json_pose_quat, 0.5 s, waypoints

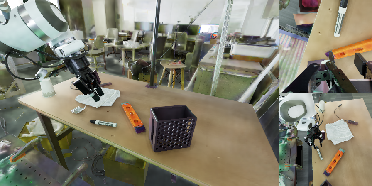R 401 -4 144, 15 -46 -88, 92 39 -5, 41. Camera 65 -371 401, 78 43 -45, 50 -87 2
{"arm": {"position": [0.401, -0.004, 0.144], "rotation": [0.192, 0.531, 0.811, -0.155], "gripper": 0.041}}

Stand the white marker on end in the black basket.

{"arm": {"position": [0.379, 0.067, 0.076], "rotation": [0.243, 0.556, 0.775, -0.178], "gripper": 0.040}}
